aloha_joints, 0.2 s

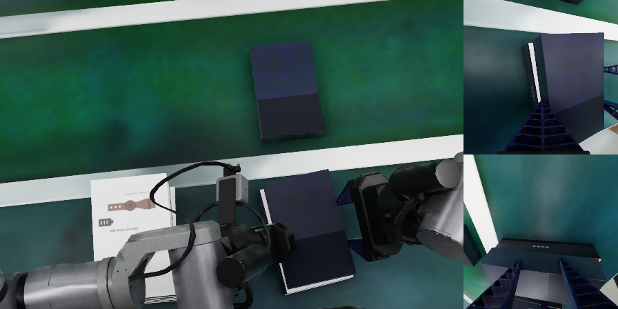R joints -29 -71 41 -124 -67 62 45, 295 -182 58, 14 26 -95, -98 -11 -17, 58. L joints -48 31 -63 -120 34 78 -1, 281 -64 59, 28 -39 -88, -1 -91 41, 0. Camera 139 16 1079, 27 -3 -96, -11 -99 0
[-0.846, 0.538, -1.106, -2.093, 0.601, 1.354, -0.020, 0.00, -0.508, -1.232, 0.709, -2.158, -1.177, 1.089, 0.789, 0.56]

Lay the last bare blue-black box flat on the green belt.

[-0.857, 0.518, -1.104, -2.082, 0.600, 1.361, -0.024, 0.00, -0.516, -1.215, 0.713, -2.173, -1.166, 1.101, 0.809, 0.55]
